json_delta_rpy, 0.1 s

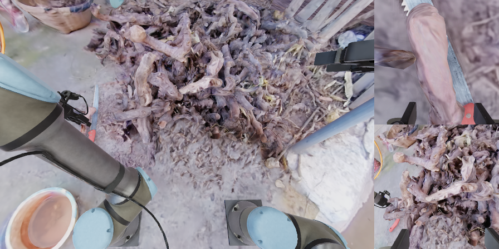R 330 -288 580, 53 58 -61, 32 -81 -49, 88. L 462 552 47, -3 -19 -98, -25 -95 19, 69. Camera 75 -6 803, 45 -1 -89, -1 -100 1

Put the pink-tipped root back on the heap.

{"left": {"position": {"x": 0.0, "y": -0.1, "z": -1.2}}}
